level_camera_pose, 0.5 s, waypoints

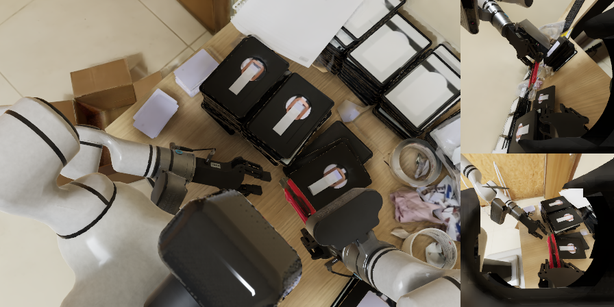R 145 831 137, -25 88 39, 84 1 54, 34. L 55 921 239, 92 39 -9, -39 80 -45, 33. Camera 1011, 0 95 31, 100 0 0
R536708284475588539584501554034 L514730310592539491461580455033

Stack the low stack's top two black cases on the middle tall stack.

R527704300482588544592500538000 L515733311597523495477595480046
